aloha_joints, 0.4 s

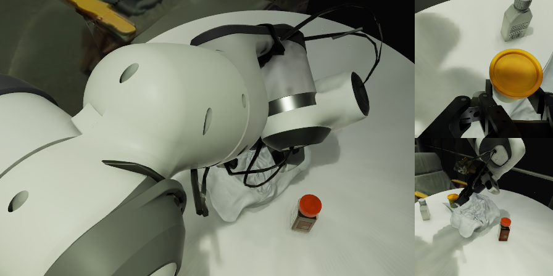R joints -4 40 -2 -96 39 106 36, 583 88 135, -29 63 -72, 89 45 3, 42. Camera 249 -186 873, 40 33 -85, 63 -78 0
[-0.065, 0.691, -0.042, -1.668, 0.677, 1.842, 0.632, 0.50]

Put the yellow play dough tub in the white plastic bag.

[-0.104, 0.993, -0.037, -1.262, 0.704, 1.759, 0.755, 0.01]
